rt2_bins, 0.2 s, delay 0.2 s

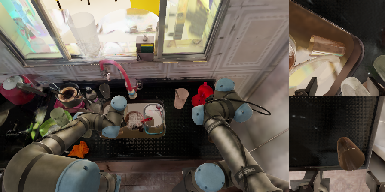R 251 -406 274, -23 -11 -97, 5 -99 10, 80. L 346 201 185, 8 34 -94, -48 84 26, 88. Camera -115 -31 1179, 55 1 -84, -2 -100 -2

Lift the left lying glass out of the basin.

0 128 128 128 128 128 128 23 121 116 114 134 120 116 0
